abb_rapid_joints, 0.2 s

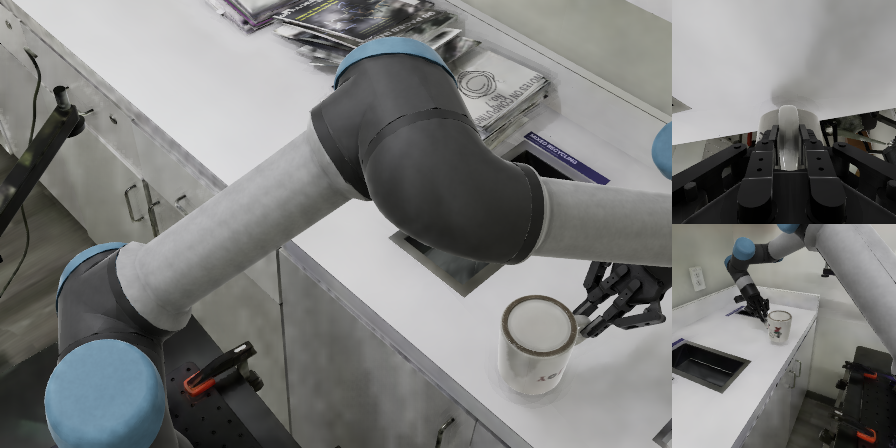R joints -208 -36 56 -67 -98 -9, 591 -197 96, -67 19 -72, -27 -96 0, 17. Camera -92 -488 1020, 42 52 -74, 77 -63 0
MoveAbsJ [-207.5,-36.4,56.4,-66.6,-98.3,-8.8], vmax, fine, tool0;
g_MoveTo 16.5;

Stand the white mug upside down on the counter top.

MoveAbsJ [-207.1,-31.2,49.6,-63.4,-98.3,-8.7], vmax, fine, tool0;
g_MoveTo 0.0;
